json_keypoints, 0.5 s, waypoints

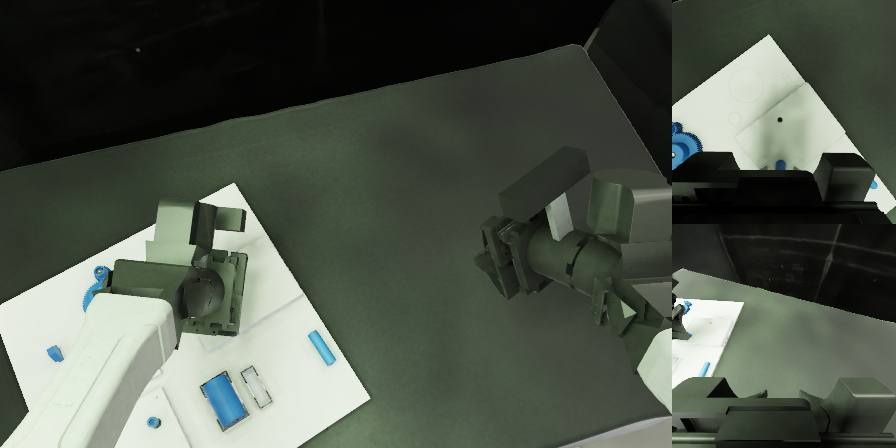R 331 -268 134, 72 27 -64, 35 -94 0, 48. L 374 90 41, 31 -13 -94, -39 -92 0, 39. Camera 140 -7 754, 41 -12 -90, -29 -96 0
{"right": {"points": [244.9, -300.2, 210.5, 319.5, -236.1, 133.8, 343.0, -299.7, 133.5]}, "left": {"points": [336.7, 106.1, 153.4, 362.9, 63.1, 40.6, 385.7, 117.4, 40.5]}}

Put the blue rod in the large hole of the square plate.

{"right": {"points": [244.3, -300.1, 210.4, 319.0, -236.2, 133.8, 342.4, -299.5, 133.5]}, "left": {"points": [336.6, 105.8, 157.3, 370.3, 80.8, 44.5, 378.2, 99.2, 44.5]}}
